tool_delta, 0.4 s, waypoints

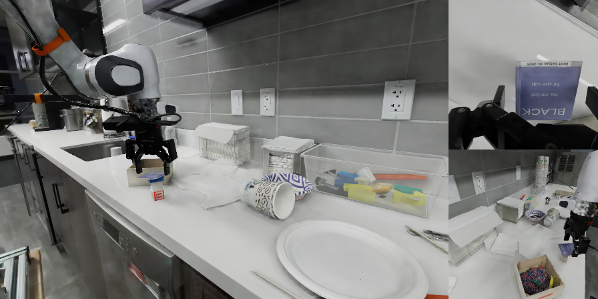R -216 217 627, 0 100 1, -97 0 26, 88. Camera 294, -1 23 97, 100 4 0

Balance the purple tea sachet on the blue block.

R500500470500501500500
